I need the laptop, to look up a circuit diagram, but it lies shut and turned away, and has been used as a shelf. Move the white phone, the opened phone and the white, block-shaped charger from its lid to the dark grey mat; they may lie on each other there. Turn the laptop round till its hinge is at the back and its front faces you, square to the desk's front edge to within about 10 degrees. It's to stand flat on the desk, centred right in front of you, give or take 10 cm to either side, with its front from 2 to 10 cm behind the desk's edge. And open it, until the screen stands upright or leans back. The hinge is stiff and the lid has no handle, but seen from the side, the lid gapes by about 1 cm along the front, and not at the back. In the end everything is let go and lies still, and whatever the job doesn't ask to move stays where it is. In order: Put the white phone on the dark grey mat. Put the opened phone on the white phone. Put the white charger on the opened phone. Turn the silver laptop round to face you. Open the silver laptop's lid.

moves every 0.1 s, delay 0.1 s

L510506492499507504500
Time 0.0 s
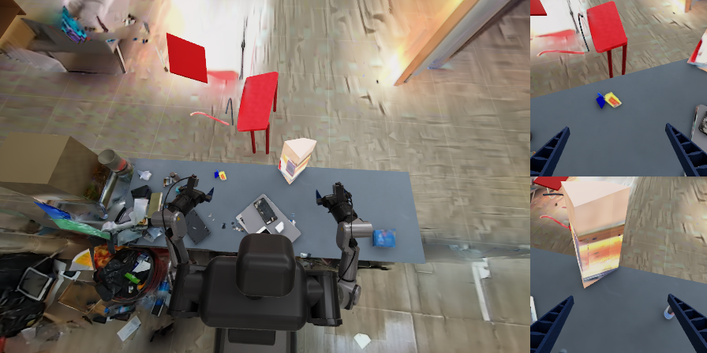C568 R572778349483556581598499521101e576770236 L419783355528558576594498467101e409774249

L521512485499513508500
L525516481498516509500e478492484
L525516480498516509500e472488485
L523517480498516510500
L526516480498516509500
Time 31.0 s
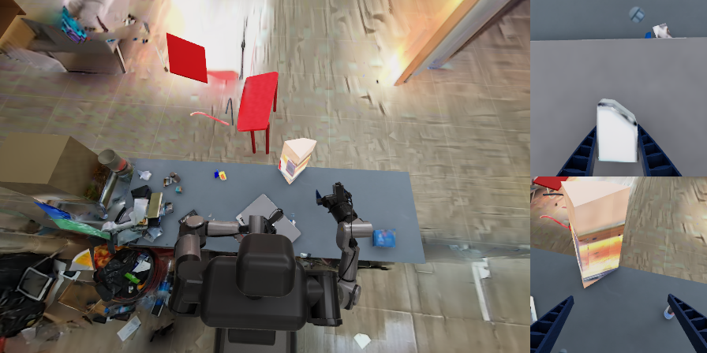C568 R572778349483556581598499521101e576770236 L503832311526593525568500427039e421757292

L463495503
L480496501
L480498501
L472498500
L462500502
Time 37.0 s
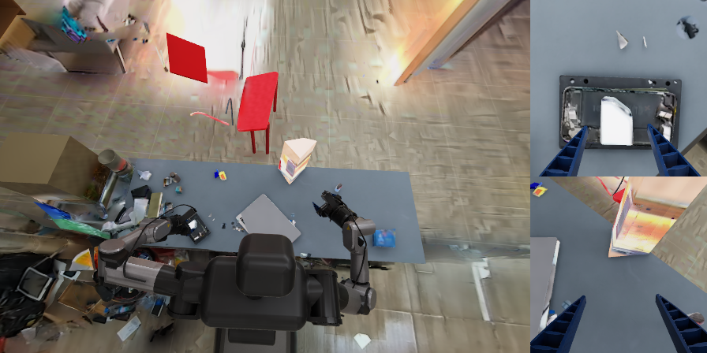C568 R564791340461567564576483563073e587761232 L394831314525594524569500427063e367711261

R490519487497483492491 L526496501
R490519487497483492488 L531497502499502501500
R490518487497483493491e515486508 L530498501
R490518487497483493488e516484510 L531498503499502501500
R491519487497483491491 L530498503
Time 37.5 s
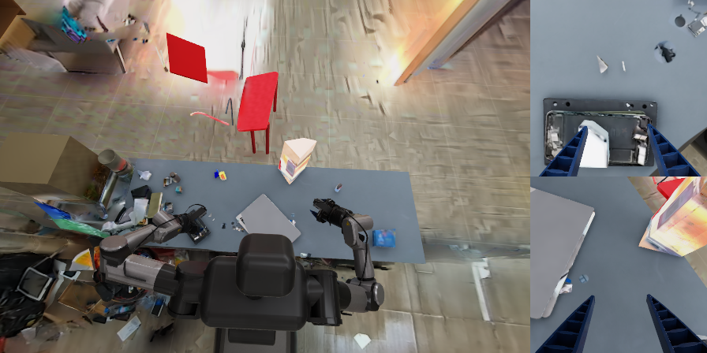C568 R558801333453575546548478585054e593756235 L407829314522595521569500427063e368712265

R489518488497483492488 L531498504500501500496
R489518488497482492492 L530500502499501501500
R490518487497482492488e509487516 L530502503499502501491
R490517487497483492491e510486517 L530503504500501501493
R492518487497483492488 L529505503500501501487e508524508
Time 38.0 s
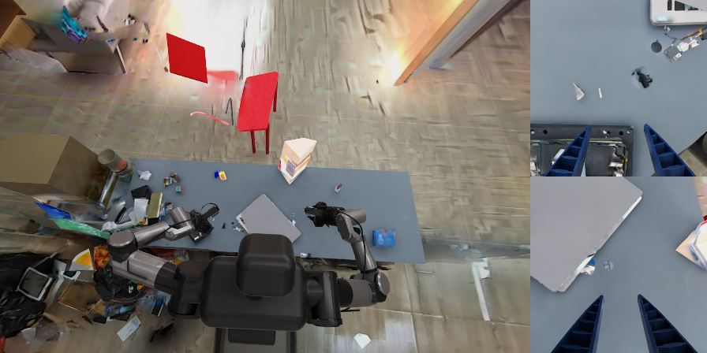C568 R553811326453584527515478596034e597752242 L421830315520596519568500427055e371719270

R490518488497482492491 L530506503499501500490e509525508
R490518488497482492488 L529507501498500500486
R489517488498482492492e503490521 L527508502499501501490
R490517489498483492489e503489522 L528507504500501501486
R493518489497482492493 L527507502499500501490
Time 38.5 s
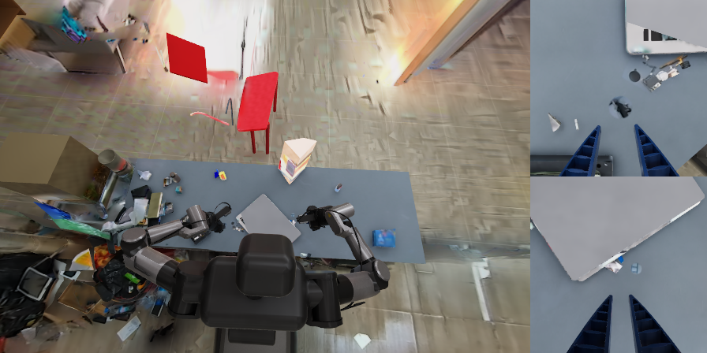C568 R547820319460591508481483597015e597749251 L436833316519597517567500426033e377731275

R492519490497482492494 L527507502499500501486
R492518492497483492500 L526507503499501501490
R494510496499490496500e499492517 L516505502500501501495
R496510499499492497496e501489517 L513504502500500501492e510512504
R502513497498490494500 L514505501499500501492
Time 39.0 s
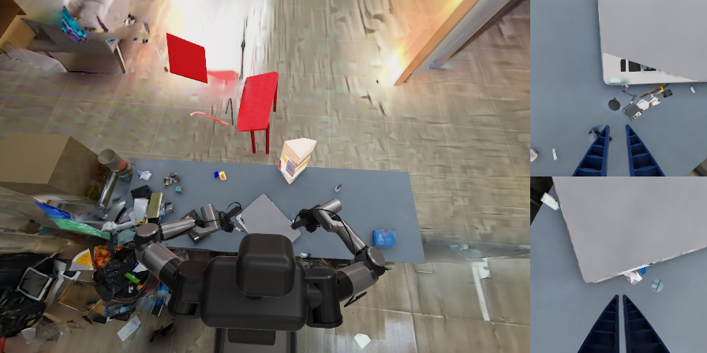C568 R544829314471596495454490588002e595748261 L447837317517597515567500425015e384739280

R498512498499490495500 L516504501
R497507499499493497500 L509502501
R499507499499494497500e498493513 L507502501500500501493
R500508500499494497500e498491514 L506502501500500501493
R502507501499494497500 L506501501
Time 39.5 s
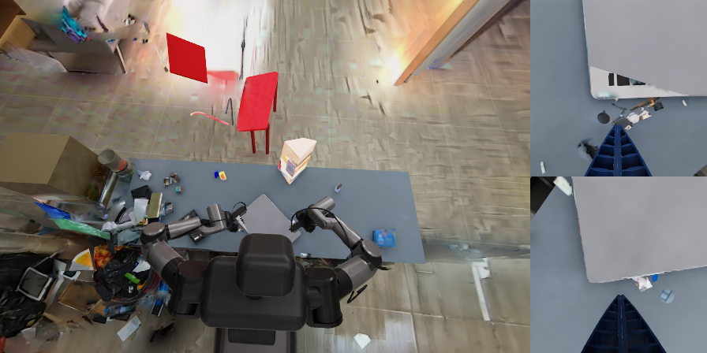C568 R544834313479597489442496581000e592747267 L453838316517598514567499426000e388743282

R500505502500495498500 L505501501
R499505500500496498500 L505502501
R500506500499496498500e497495510 L504502501500500501500
R500506500499495498500e497493512 L504501501
R502503502500497498500 L503500502
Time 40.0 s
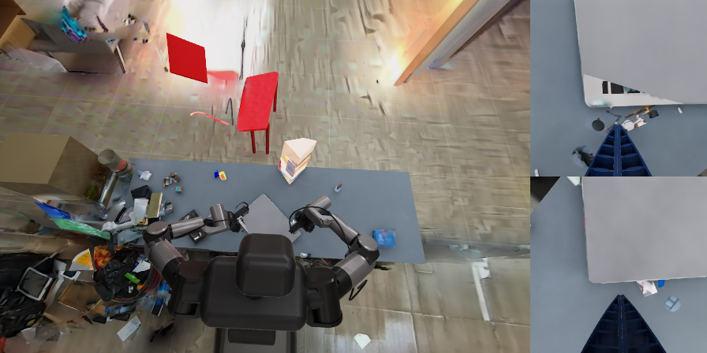C568 R544837313483598486435500576000e590745271 L456839317516598514567500426000e390745283

hold
hold
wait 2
R497511500 L501511500
R495521500 L502522499
R493519495 L504519499
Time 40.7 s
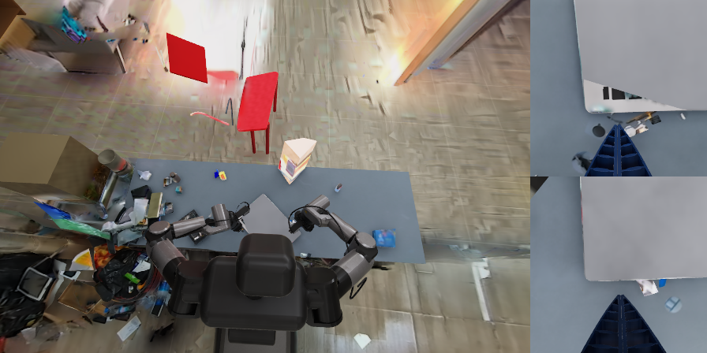C568 R544839314485598487434500575000e589745273 L456841318516598515567500426000e392746284

R493512493 L505512501
R493506493 L507504504
R494502493 L506499505
R494501492500502500500e503496500 L505498508500503500500
R495501490500504500500e505496498 L504498511500505500500
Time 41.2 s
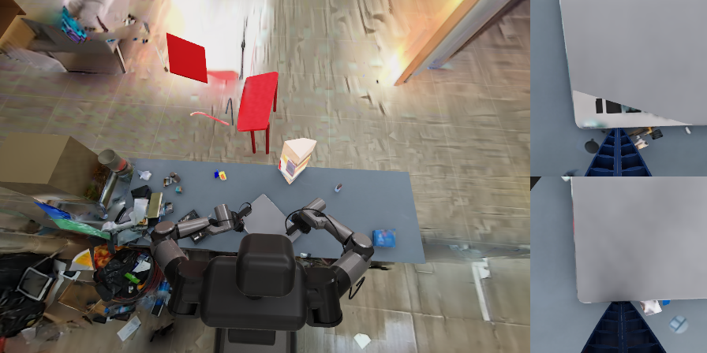C568 R541844312485598487435500576000e587748272 L458846318515598513566500425000e396749285

R493500486499506501500 L505497516501507499500
R491500482499508501500 L506496521502509499500
R490500481499509501500 L507496522502510498500
R490500482499509502500 L508496522501510498500
R489500483499509502500 L509496521501510498500
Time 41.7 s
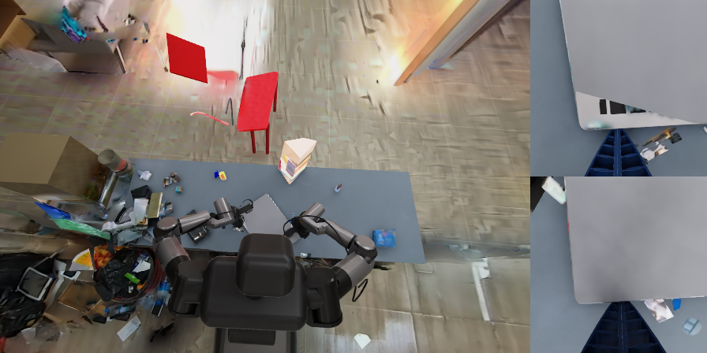C568 R539844307484598490447500585000e590747269 L458847324516598510554499416000e399747289

R488500483499509501500 L510496521502510498500
R487500483499509502500 L510496521502510498500
R486499483499509502500 L511496520501510498500
R486499484500509502500 L512496520501510498500
R484499484500509502500 L512496519502510498500e515503506
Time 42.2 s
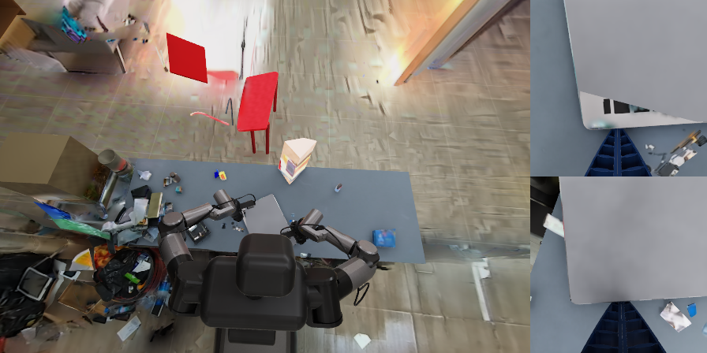C568 R536844300482598493463500593000e592749265 L459847333518598506537499407000e404746294

R484499485499510502500 L513496519502510498500e516503506
R483499485499509502500 L514497517501509498500
R481499485499509502500 L515497517500509498500
R480499485499509502500 L516496518501510498500
R480498486500509502500 L516495517501510498500
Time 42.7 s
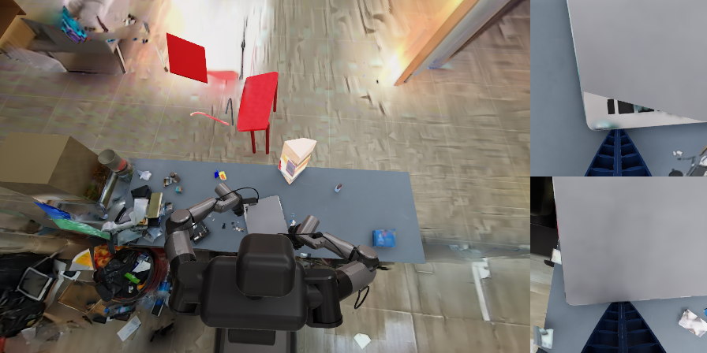C568 R531844295482598496482500598000e592752260 L462847341518598503519499402000e412747297

R480498487500509502500 L516496516501510498500
R479498487499509503500 L517496516501509498500
R478498488500509503500 L517496515500509498500
R479498490500509502500 L518496514500510498500
R478498489500509502500 L519496514501509498500
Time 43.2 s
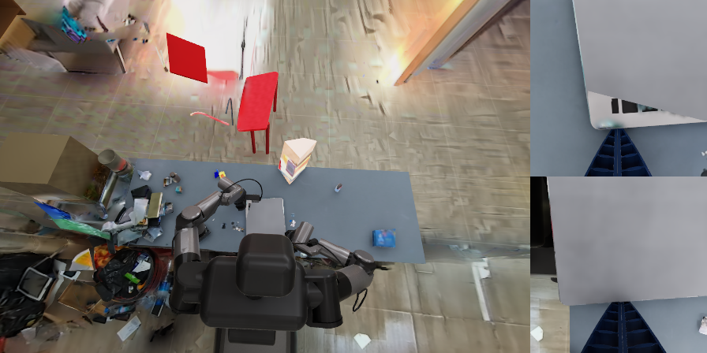C568 R525844289482598500500500600000e590756256 L466847348519598499500499400000e423746301

R478497490500509503500 L520497513503509497500
R477497490500509503500e492508498 L520497512506510497500
R478498492500510502500e491508500 L520497511507510496500
R477497493500509502500 L520497510507511496500
R476497494500509503500 L521497509507510496500
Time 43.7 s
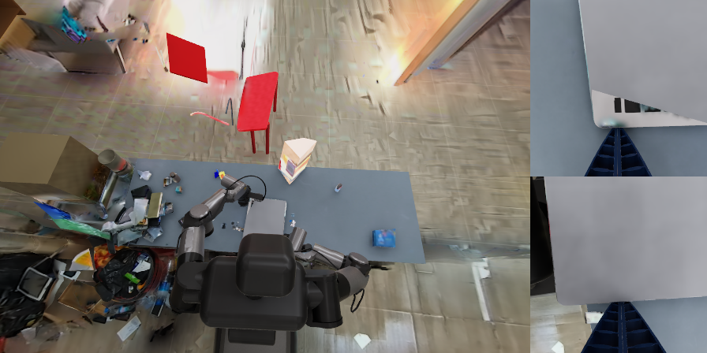C568 R518844285482598504519500598000e585761254 L471846354521598503482507402000e431746302

R476497494500509503500 L521498509508510497500
R477497494500509502500 L521498507508511497500
R477497495500509502500e487508503 L521499505507511496500
R477497496501509502500e488506505 L521499504506511496500
R477497498501509502500 L521500504506511496500
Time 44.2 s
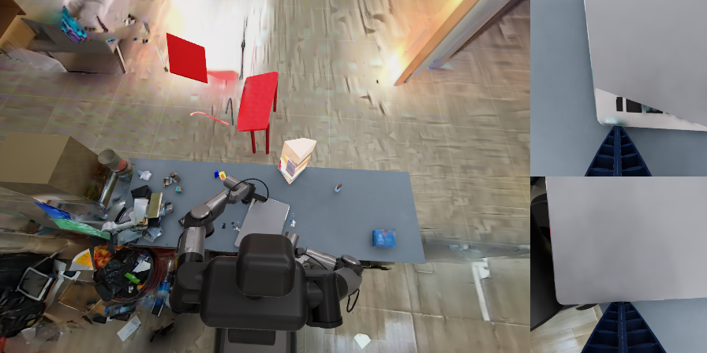C568 R509844283483598507537500593000e579766252 L478846360525596513464522409000e431747302

R476497499501509502500 L522500503507510496500
R477497499501509502500 L521500502507509496500
R477497499500510502500e485506507 L520500501507511496500
R478498500500509502500e487503512 L519500500506510496500
R484497503501504501500 L516500498503506497500
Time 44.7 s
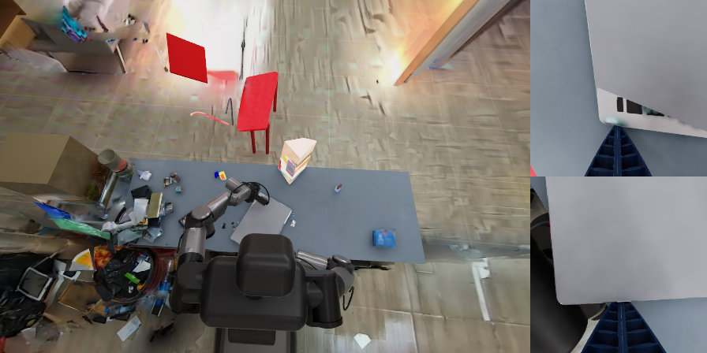C568 R501844281484598510554500584000e572770253 L485845364532592520450535421000e432748301

R486497503502504502500 L515500496502505497500
R487497504502505502500 L515500497503505496500
R487497503501504502500e494498515 L514500496503505496500
R488497503501504501500e495496520 L513500496502505497500
R491497505 L511500497501503498500
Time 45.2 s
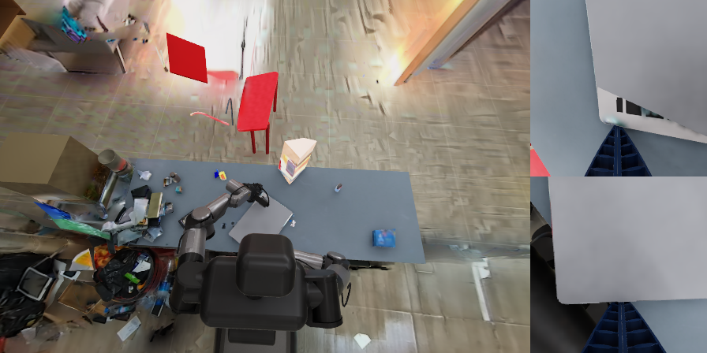C568 R496844281485598511562500579000e568770256 L488845364537590523444542428000e432749300

R490497505501502501500 L511500497501502497500
R489497505501503502500 L512500497502504497500
R489497505501503502500e496495516 L512500496502504497500
R492497505e498495516 L509500495
R495497506 L508501495
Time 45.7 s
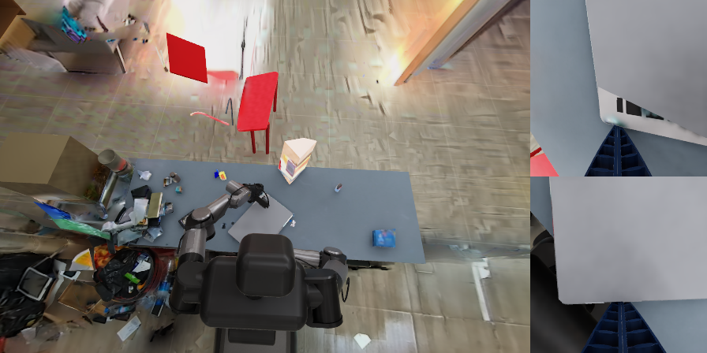C568 R493844281485598512565501576000e566770261 L491845365540588525441546433000e432750299

R497497505 L507501495
R497497505 L506501495
R497498505 L506500495
R497498505 L506500495
R497498505 L506500495
R497497505 L506501496
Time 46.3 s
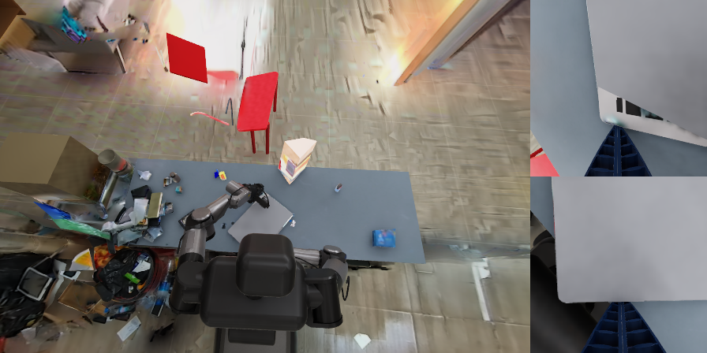C568 R493844281485598512565501576000e566769262 L491845365541588525441546433000e431750299

R500490502502497501500 L503492499498497499500
R504483499502493501500 L499484502497493498500
R506478501501487501500 L496478499496489498500
R509477504500483500500e515476532 L492477494495485499500
R513485518501483500500e517469537 L486486483495485499500
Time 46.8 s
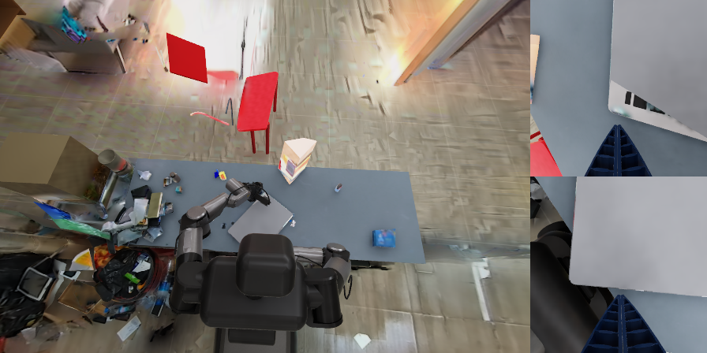C568 R494837280482598510553501585000e570766265 L490839364539589525454543422000e426748300

R517495530502482499500 L483496474495484499500
R513500521502490499500 L486504479496491500500
R513500521501491500500 L488503479496492499500
R515501524500484500500e512474518 L483501474495486499500
R514500523501491499500e508479516 L487502480497491500500
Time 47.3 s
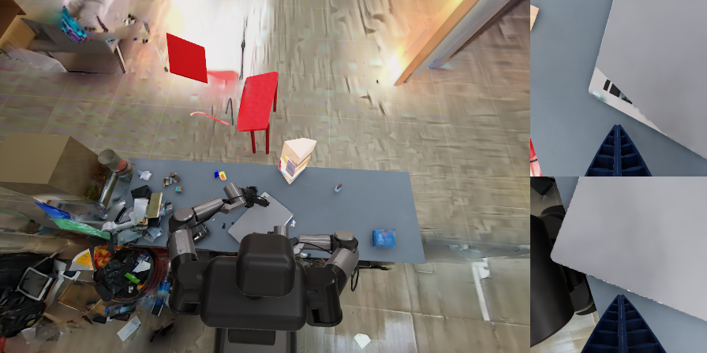C568 R500835289479598504528502596000e577754277 L482837354534590527476536410000e414746298

R514500522501491499500 L488502481497491499500e485508487
R516501523500485500500 L484501475495485498500e480510483
R514501521501491499500 L488502480496490499500
R513500520501491499500 L488501481496490499500
R515501522500484500500 L483500475495485498500
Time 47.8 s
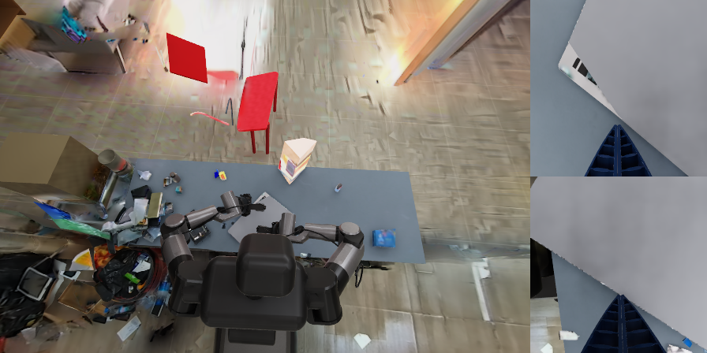C568 R507836299479598501507501600000e580745283 L475837344529592527495530405000e405749292

R514501521501491499500 L487502481496491499500
R513501520501492499500 L488502481496490499500
R515501522500485500500 L484500475495485498500
R513500520501491500500 L487502480496491499500
R513500520501491500500 L487501481496490499500
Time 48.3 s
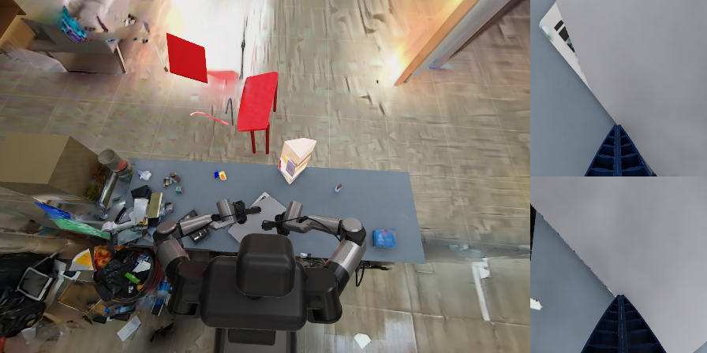C568 R514836310480598496483500599000e581740286 L468838333525593526518522404000e398751285

R516501523500485500500 L483500475495485499500
R513501520501492499500 L487502480496490500500
R511501519500491500500 L488501481496490499500e491506483
R513501523500484500500 L484500475495485498500
R512500520501492499500 L487502480496490499500
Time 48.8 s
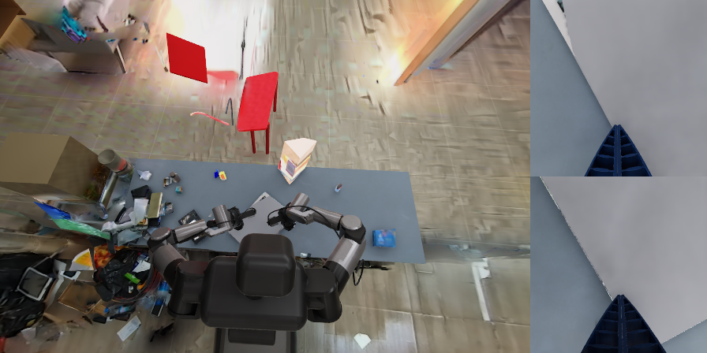C568 R521837319481598491460500592000e579737289 L461838323521595524539514409000e393753278

R510500518500491500500 L488501481497490499500
R514501522499484500500 L484500476496485499500
R511500519500492500500 L487502480496491500500
R508499517501493500500 L489501483496492499500
R510501517500489500500 L487500482496488498500
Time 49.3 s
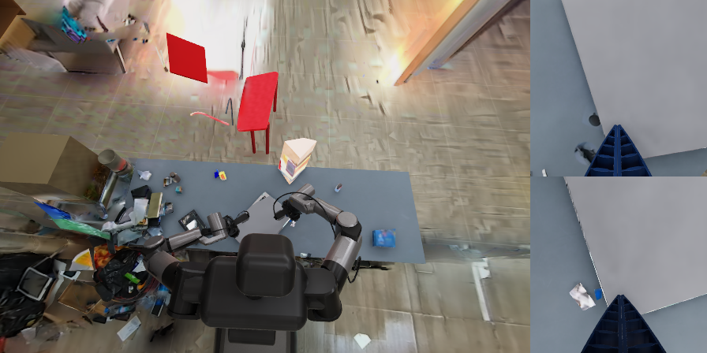C568 R527837329483598488443500582000e575737292 L454839312518596521556508418000e387753270

R511500518500490500500 L486501479496489499500
R505500510500495500500 L493500488498495500500
R504500508500496500500 L494500491498496500500
R504500508500494500500 L493500491498494499500
R505499509500496500500 L493500490498494500500
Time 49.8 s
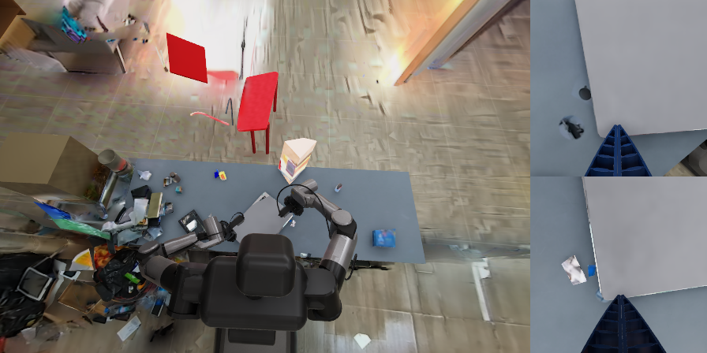C568 R531838335485598486431500573000e570737294 L449839305516597519568503427000e384752265

R503499507500496500500 L495500492499495500500
R502500506500497500500 L496500494499497499500
R501500505500497500500 L496500494499497499500
R502500505500497500500 L497500495499497500500
R502499505499497500500 L497500494499497500500
